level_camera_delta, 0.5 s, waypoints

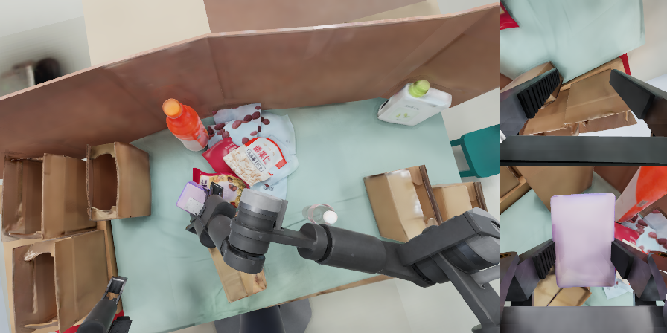R -128 660 -14, -36 91 21, 48 -1 88, 59. L -316 631 -234, -24 97 8, -31 0 -95, 73. Camera 868, 0 99 12, 100 0 0

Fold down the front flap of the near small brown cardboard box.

R406495433509480506493 L500500500500500500502
